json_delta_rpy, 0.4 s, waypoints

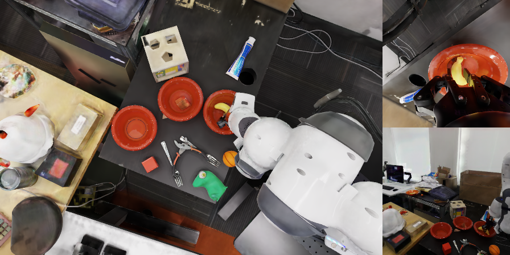R 481 -64 33, 20 -19 -96, 27 95 -14, 39. Camera 482 174 1144, 7 -8 -99, -75 -67 1

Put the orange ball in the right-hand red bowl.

{"arm": {"position": {"x": -4.2, "y": 1.7, "z": 10.0}, "rotation": {"roll": -0.2, "pitch": 0.3, "yaw": -0.2}, "grip": 0.46}}
